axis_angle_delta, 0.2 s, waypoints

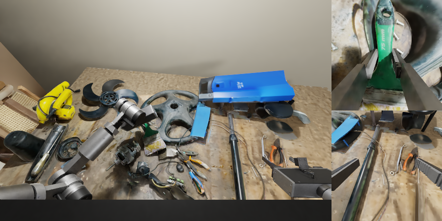R 395 -411 173, 77 -3 -63, -2 -100 2, 92. L 642 107 51, 39 -16 -91, 30 -91 29, 23. Base. Camera 144 1 731, 66 1 -75, 0 -100 -1

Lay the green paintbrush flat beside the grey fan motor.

right position: 0.0 0.0 0.0
left position: 0.0 0.0 1.9; rotation: -0.43 -0.83 -0.35 0.3; gripper: 0.0
